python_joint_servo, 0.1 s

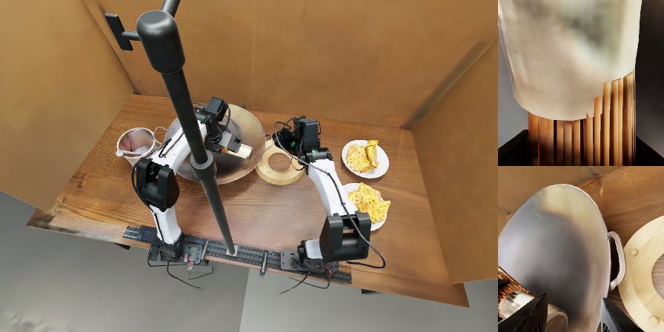R joints 9 79 65 -24 -22 33, 394 -119 264, 67 49 -56, 3 -77 -64, 34. L joints -20 106 99 -64 -4 87, 400 111 202, 34 -5 -94, -91 25 -34, 54. Camera -164 -45 984, 51 3 -86, 6 -100 0
right.servo_j([0.162, 1.384, 1.128, -0.419, -0.388, 0.581])
right.gripper.move(0.034)
left.servo_j([-0.341, 1.850, 1.734, -1.112, -0.063, 1.514])
left.gripper.move(0.054)

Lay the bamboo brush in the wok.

left.servo_j([-0.271, 1.967, 1.796, -1.068, -0.007, 1.585])
left.gripper.move(0.014)
